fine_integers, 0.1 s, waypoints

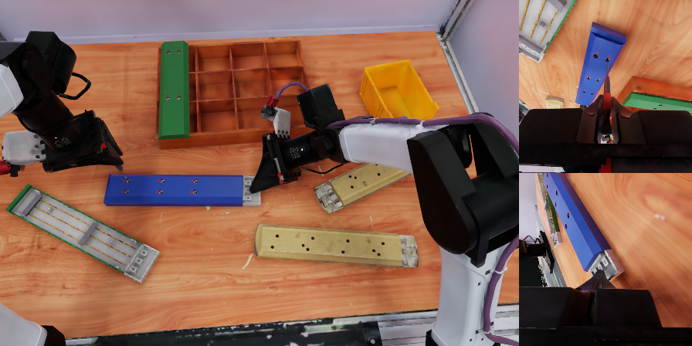R 332 -9 23, -3 84 -55, 46 -47 -75, 0. L 338 246 120, 0 -8 -100, 94 34 -3, 13. Camera 7 -1 697, 46 -2 -89, -1 -100 2
33196,-892,2271,-20932,-5258,-2467,0,33780,24584,12000,17755,25283,-1023,1317

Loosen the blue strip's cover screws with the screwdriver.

32726,-2084,-432,-21797,-5187,-2199,0,33695,24946,13344,17538,25338,-514,0
